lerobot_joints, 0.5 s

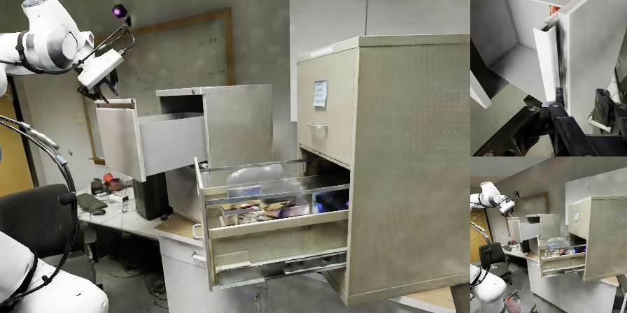R joints 7 -32 22 -103 10 121 -50, 410 324 665, 66 34 -67, -75 29 -59, 36. Camera -174 -568 662, 81 54 -24, 54 -84 -6
{"j1.pos": 7.2, "j2.pos": -32.2, "j3.pos": 21.9, "j4.pos": -102.7, "j5.pos": 9.8, "j6.pos": 120.9, "j7.pos": -49.8, "grip.pos": 43}

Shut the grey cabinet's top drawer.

{"j1.pos": 9.2, "j2.pos": -42.9, "j3.pos": 24.7, "j4.pos": -123.1, "j5.pos": 7.8, "j6.pos": 132.3, "j7.pos": -53.0, "grip.pos": 43}
